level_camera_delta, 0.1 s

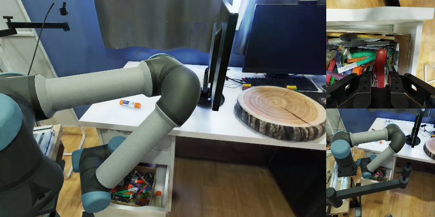R -207 756 478, -19 98 10, -97 -20 14, 23. Camera 490, 1 57 82, 100 -1 0

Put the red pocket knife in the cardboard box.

R486507497500502500478
